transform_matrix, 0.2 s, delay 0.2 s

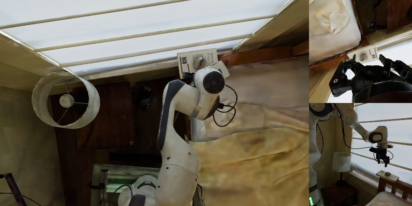R 571 -196 243, 19 -3 -98, 15 99 0, 87. Camera 395 -7 1348, 5 0 -100, 6 -100 0
matrix: -0.970 0.154 0.190 0.571 0.152 0.988 -0.027 -0.196 -0.192 0.003 -0.981 0.243; gripper: 0.087

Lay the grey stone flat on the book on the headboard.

matrix: -0.967 0.154 0.203 0.571 0.151 0.988 -0.030 -0.195 -0.205 0.001 -0.979 0.245; gripper: 0.088
